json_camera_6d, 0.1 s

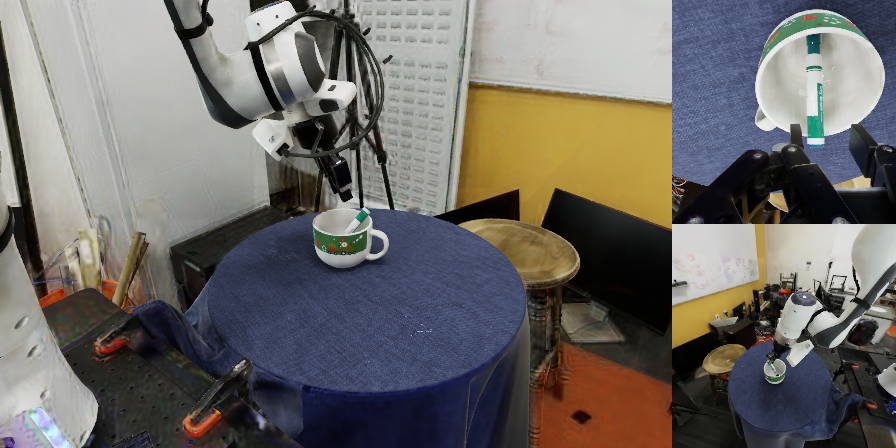R 10 -64 882, 34 77 54, -38 -42 83, 41. Camera 501, -3 -89 -46
{"arm": {"position": [0.010, -0.064, 0.882], "rotation": [-0.863, 0.482, -0.151, -0.377, -0.416, 0.828], "gripper": 0.041}}

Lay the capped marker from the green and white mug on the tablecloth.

{"arm": {"position": [0.014, -0.029, 0.902], "rotation": [-0.855, 0.494, -0.159, -0.391, -0.412, 0.823], "gripper": 0.040}}
